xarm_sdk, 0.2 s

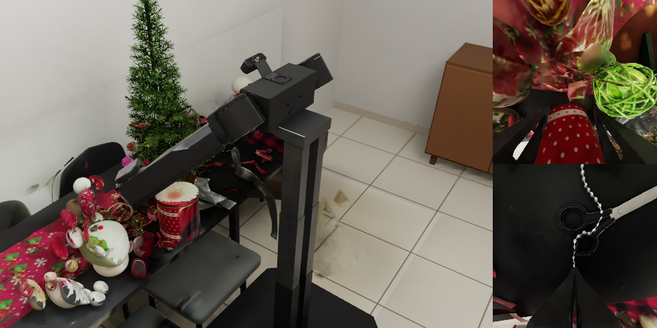R 599 -360 775, 2 11 -99, 98 -21 -1, 0. L 525 254 842, 10 -26 -96, 36 -89 28, 68. Base. Camera -712 1195 2069, 51 -65 -56, -78 -62 0
right.set_servo_cartesian([599.0, -359.8, 775.4, -179.6, -6.4, 78.1])
right.set_gripper_position(0)
left.set_servo_cartesian([524.8, 254.0, 842.1, 163.8, 0.2, 21.7])
left.set_gripper_position(578)
base.move(0.0, 0.0, 0.0)

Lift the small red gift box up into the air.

right.set_servo_cartesian([595.7, -365.3, 777.9, -179.9, -6.6, 77.2])
right.set_gripper_position(2)
left.set_servo_cartesian([521.7, 249.8, 830.5, 163.1, 0.9, 21.9])
left.set_gripper_position(584)
